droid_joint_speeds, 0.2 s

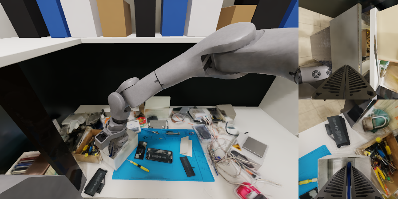R joints 14 3 -119 -93 32 -25 39, 129 216 281, 3 27 -96, 54 81 24, 10. L joints 157 -3 -47 -117 -111 44 5, -129 440 195, 71 -3 -71, 71 -3 71, 0. Base. Camera -231 26 831, 84 1 -54, 1 -100 -1

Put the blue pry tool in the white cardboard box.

[-0.08, 0.06, -0.04, 0.10, -0.04, 0.03, -0.04, 0.79, 0.00, 0.00, 0.00, 0.00, 0.00, 0.00, 0.00, 1.00, 0.000, 0.000, 0.00]
